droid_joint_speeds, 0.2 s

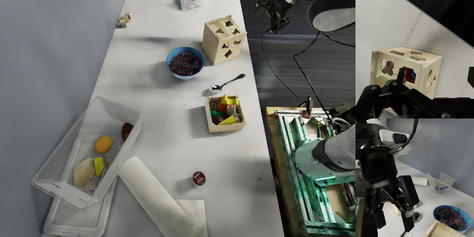R joints -18 -23 -44 -144 -44 149 -63, 477 243 206, 46 11 -88, -73 -53 -44, 86. Camera -180 526 627, 45 5 -89, 6 -100 -2

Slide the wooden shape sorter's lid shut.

[0.01, 0.02, -0.01, 0.00, -0.02, 0.02, 0.01, 0.03]
